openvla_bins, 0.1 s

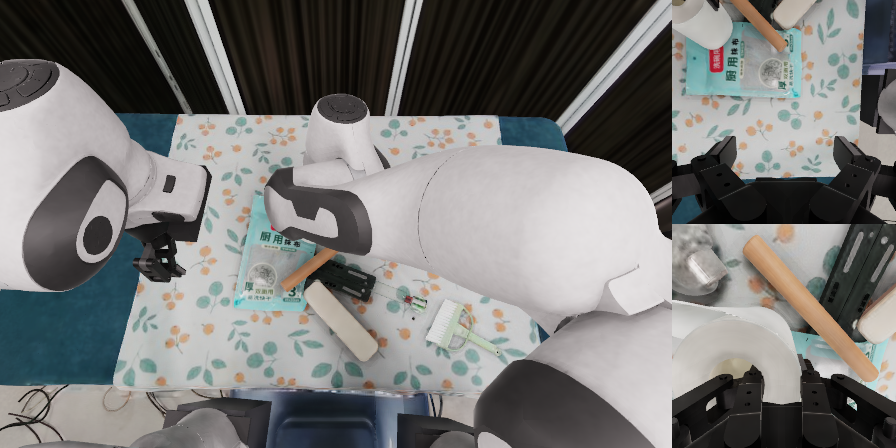R -42 -11 783, -16 45 88, -5 89 -46, 22. L -235 30 567, 2 41 91, -6 91 -41, 85. Camera 831, 0 -39 -92

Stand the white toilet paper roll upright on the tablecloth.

128 123 115 128 128 128 0 128 128 128 128 128 128 255
